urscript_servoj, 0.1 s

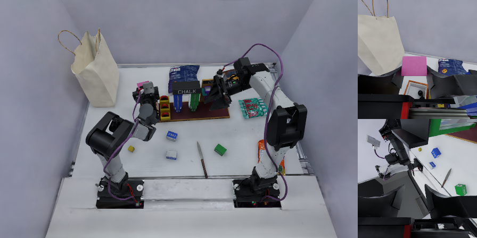R joints 10 106 95 -69 -62 13, 303 -90 249, -9 88 -46, 1 -46 -89, 59. L joints -30 102 36 81 -45 10, 428 204 204, 95 28 17, 28 -96 1, 57. Camera -171 40 954, 49 0 -87, -1 -100 0
servoj([0.1781, 1.8438, 1.6599, -1.2080, -1.0736, 0.2257]) # right
rq_move(69) # right
servoj([-0.5239, 1.7816, 0.6219, 1.4123, -0.7905, 0.1748]) # left
rq_move(75) # left

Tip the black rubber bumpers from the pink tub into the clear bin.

servoj([-0.5345, 1.7806, 0.5856, 1.4481, -0.7955, 0.1815]) # left
rq_move(117) # left
